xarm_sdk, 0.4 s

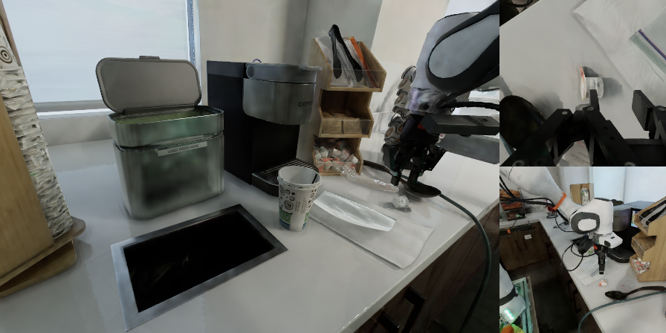R 474 -120 82, -1 0 -100, 53 85 0, 40. Camera 265 497 340, 74 -53 -41, -57 -82 5
arm.set_servo_cartesian([474.1, -120.2, 82.2, -179.9, -0.6, 147.8])
arm.set_gripper_position(381)

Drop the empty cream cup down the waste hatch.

arm.set_servo_cartesian([472.2, -136.4, 72.8, -179.8, -0.3, 148.9])
arm.set_gripper_position(374)
